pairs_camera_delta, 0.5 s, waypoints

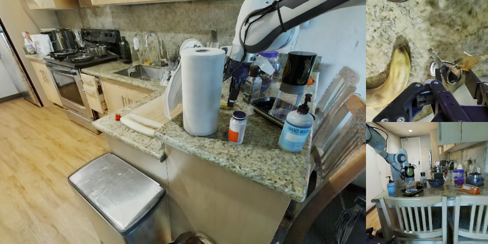R 191 -81 711, -8 82 57, -23 54 -81, 37. Camera 383, -2 -85 -53

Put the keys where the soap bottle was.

position x=+3 y=-8 z=-4 rotation rx=-0.1 ry=+0.3 rz=-0.5 grip=-37
